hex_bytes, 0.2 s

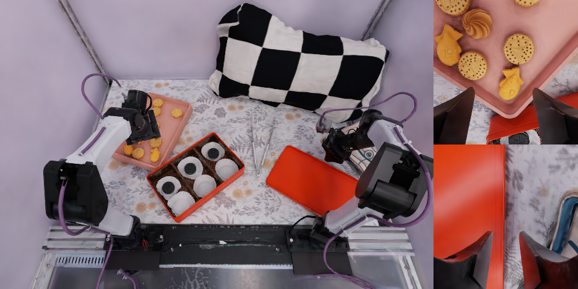R 402 783 411, -41 86 29, 55 -2 84, 34. L -280 739 465, -17 87 46, 95 2 31, 65. Camera 857, -2 86 51, 100 2 0

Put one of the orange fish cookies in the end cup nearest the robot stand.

8008008008008008009F782F7138397F47BA80F43C
